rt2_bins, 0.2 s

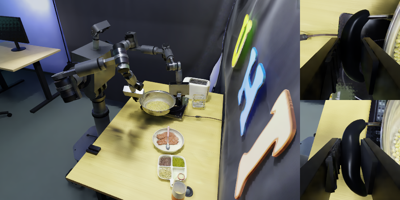R 201 65 150, -16 57 -81, 98 17 -8, 22. L 534 120 147, 12 -3 -99, -98 -14 -11, 22. Camera 705 -1009 939, -28 78 -56, 94 34 0

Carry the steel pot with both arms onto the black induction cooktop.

0 130 136 128 128 128 123 255 132 131 128 129 128 124 255
